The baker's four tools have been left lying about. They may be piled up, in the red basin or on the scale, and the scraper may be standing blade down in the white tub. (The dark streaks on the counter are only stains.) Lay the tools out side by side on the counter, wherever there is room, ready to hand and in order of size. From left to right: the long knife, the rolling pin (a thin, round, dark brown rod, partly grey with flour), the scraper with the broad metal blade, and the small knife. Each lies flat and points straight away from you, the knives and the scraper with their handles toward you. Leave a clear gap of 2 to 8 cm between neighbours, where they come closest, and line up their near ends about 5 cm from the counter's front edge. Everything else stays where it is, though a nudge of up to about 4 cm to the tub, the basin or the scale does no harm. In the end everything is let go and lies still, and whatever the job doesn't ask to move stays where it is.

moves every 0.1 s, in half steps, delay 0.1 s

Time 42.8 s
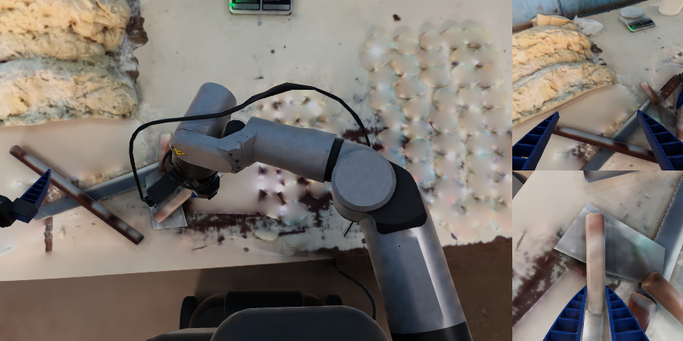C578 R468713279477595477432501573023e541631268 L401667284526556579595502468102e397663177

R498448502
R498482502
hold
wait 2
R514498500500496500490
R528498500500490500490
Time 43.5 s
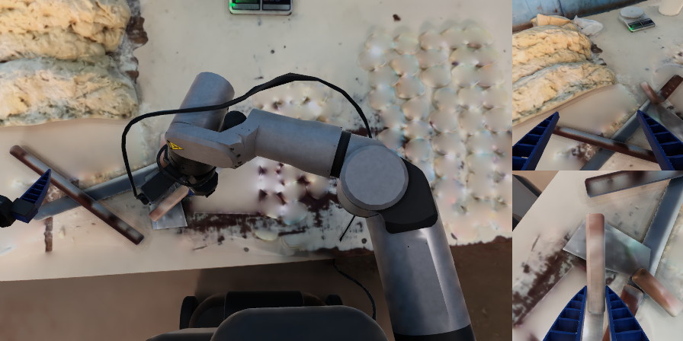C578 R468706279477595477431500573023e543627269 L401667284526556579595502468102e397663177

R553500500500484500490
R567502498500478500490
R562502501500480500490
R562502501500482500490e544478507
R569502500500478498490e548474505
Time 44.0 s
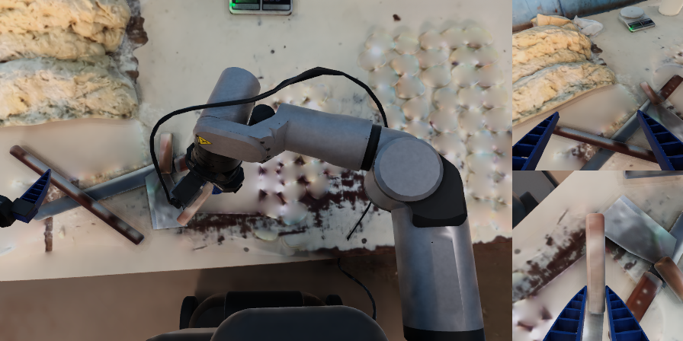C578 R483706279480594473419500559023e554625272 L401667284526556579595502468102e397663177

R578502506503478496490
R544500501500488500490
R545502499500488500490
R561502499500478500490e538480500
R575502501500476498490e545476497
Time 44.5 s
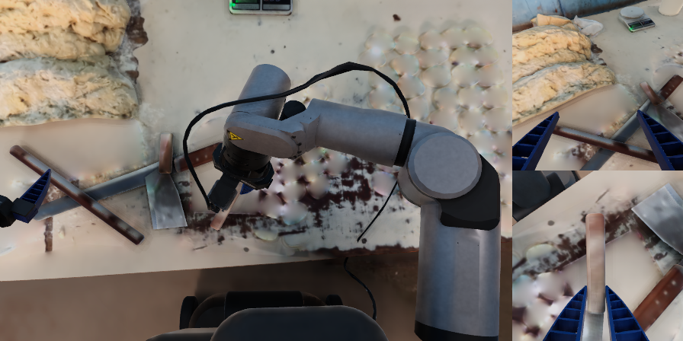C578 R498707279486595471410500544023e564622272 L401667284526556579595502468102e397663177

R546500505502488498490
R544500501502488500490
R561502501502480500490
R575502501500478500490
R545502499500488500490e521480495
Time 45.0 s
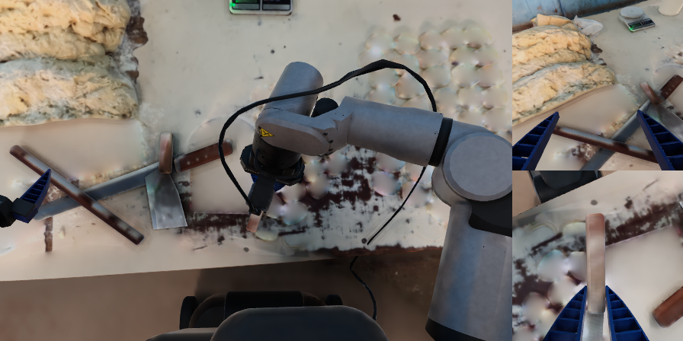C578 R513707280491595470404500528023e574618271 L401667284526556579595502468102e397663177

R544502501500488498490e521476493
R562500503502478498490
R576500504500478498490
R545502499500488500490
R545502499500488500490
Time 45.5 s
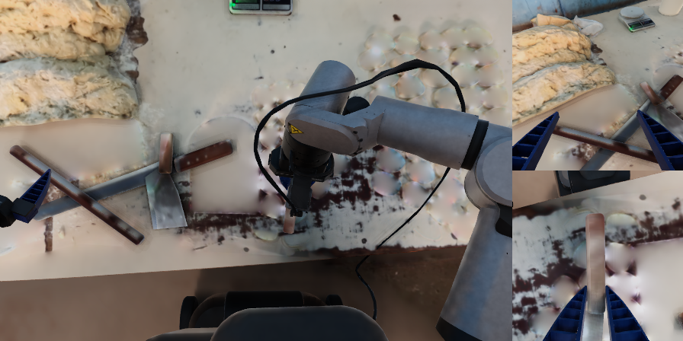C578 R526707280496595470401500514023e581615269 L401667284526556579595502468102e397663177

R561502499500480500490e530478486
R575502501500478500490e535474483
R544500503502488498490
R542506500502488500490
R553510500502482500490
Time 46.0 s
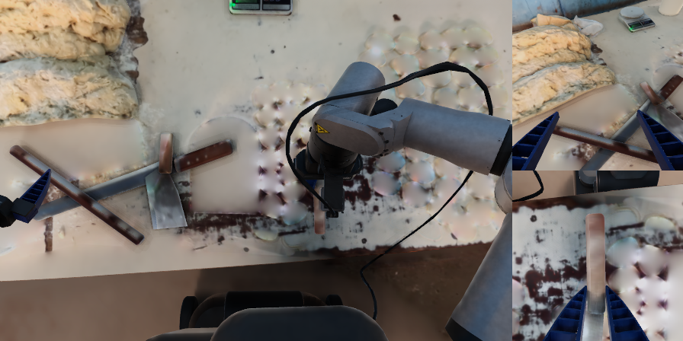C578 R540708280500596470400499497023e589612266 L401667284526556579595502468102e397663177

R557512501500484500490
R535508497498490500490
R521518497500496500490
R512526498
R510526498498498500490
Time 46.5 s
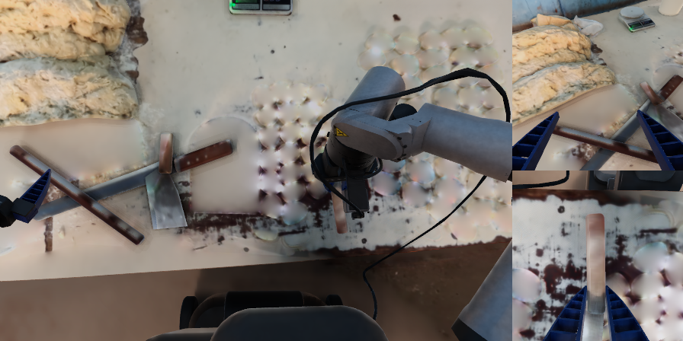C578 R548712280503596471401499489023e593613264 L401667284526556579595502468102e397663177

R508520499498496500490
R506518501
R504514501
R504512501
R504512501500498500490
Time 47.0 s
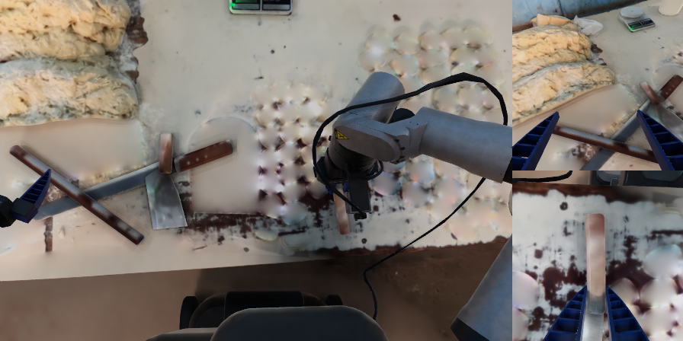C578 R550715280503595470401499487023e593615265 L401667284526556579595502468102e397663177

R504512499
R504510501
R504508501
R502506500
hold
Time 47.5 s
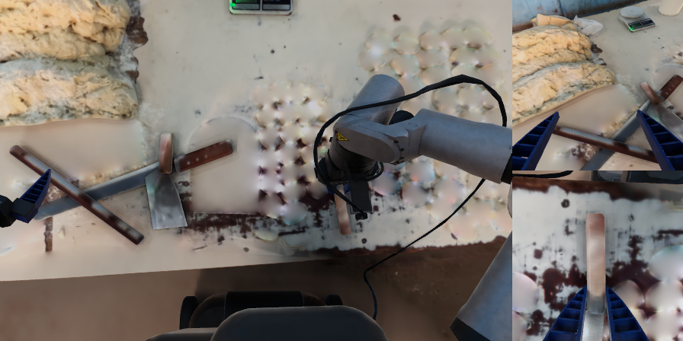C578 R551717280504595470401500486023e593616265 L401667284526556579595502468102e397663177

hold
hold
R500500500502498500521
R500500500502498500521
R500484500500500500517
R500468502
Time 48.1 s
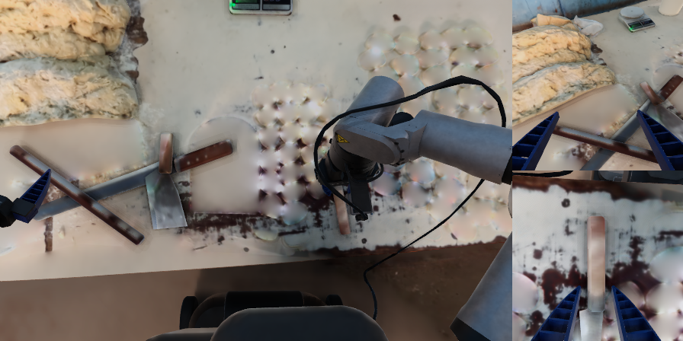C578 R551717280504595470401500486042e594615264 L401667284526556579595502468102e397663177

R505436505
R511412506
R534406517506500501500
R553412522508498501500
R571418527508500501500
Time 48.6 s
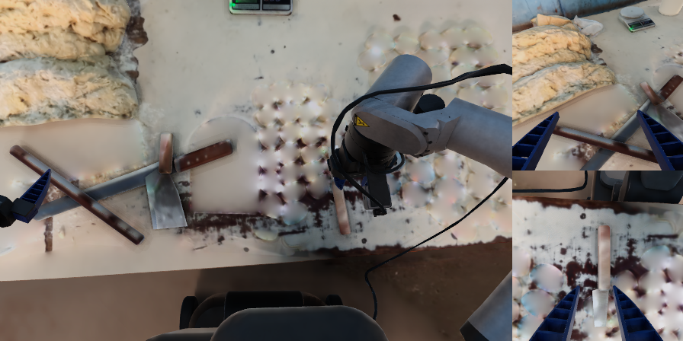C578 R558697282504596472401500485043e600606259 L401667284526556579595502468102e397663177

R578422530508500501500e537454453
R584424533510502502500e533456454
R586424533510502500500
R584424531508502499500
R582424533508502501500
